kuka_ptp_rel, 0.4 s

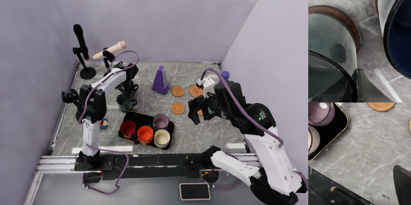R joints 30 54 81 -74 -1 0, 170 -202 303, 60 36 -71, 51 -86 0, 88. L joints -25 125 107 -72 -16 -82, 393 145 73, 12 25 -96, 85 -53 -3, 7. Camera -124 7 858, 51 -3 -86, -2 -100 2

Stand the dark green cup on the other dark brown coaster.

R: GRIP(89.0)
L: PTP_REL {A1 0.01, A2 0.11, A3 0.05, A4 0.07, A5 0.03, A6 0.00}
L: GRIP(0.0)
